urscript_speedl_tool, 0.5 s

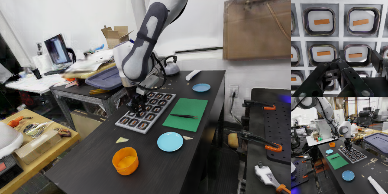R -118 425 643, 1 100 1, -54 2 -84, 48. Camera 450, -10 47 88, 98 22 0

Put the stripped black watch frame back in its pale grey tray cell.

speedl(in_tool([0.000, -0.001, 0.004, 0.00, 0.00, 0.01]), a=5)
rq_move(231)
